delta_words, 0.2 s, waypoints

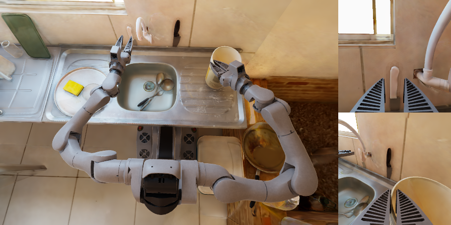R 233 812 561, -44 40 80, 87 -5 50, 12. L -239 847 750, 14 9 99, 99 0 -14, 44. Camera 1402, 0 94 34, 100 0 0

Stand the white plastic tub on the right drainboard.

R left 31 down 6 away 14 ccw 3 close 12 L right 0 tipaway 0 open 1
